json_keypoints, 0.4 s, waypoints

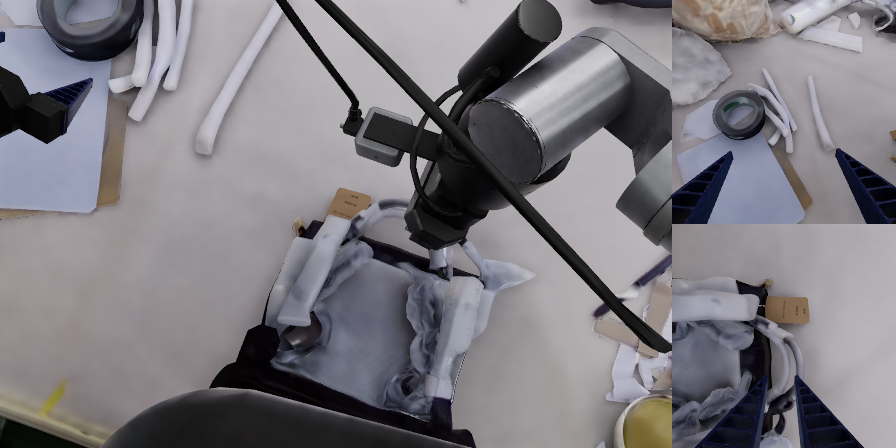R 409 -29 100, -4 33 -94, 98 -16 -10, 29. L 438 356 205, 76 -23 -60, -27 -96 2, 103. Camera 135 -12 872, 30 7 -95, 24 -97 0
{"right": {"points": [414.2, -69.5, 213.1, 385.3, -25.6, 102.4, 433.3, -33.2, 97.7]}, "left": {"points": [345.9, 382.8, 277.2, 421.2, 296.3, 206.1, 454.1, 415.2, 203.4]}}

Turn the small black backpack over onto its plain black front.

{"right": {"points": [398.6, -124.7, 285.4, 369.6, -81.8, 174.4, 418.5, -89.1, 169.9]}, "left": {"points": [345.9, 383.2, 277.3, 420.9, 296.4, 206.2, 454.2, 415.2, 203.5]}}
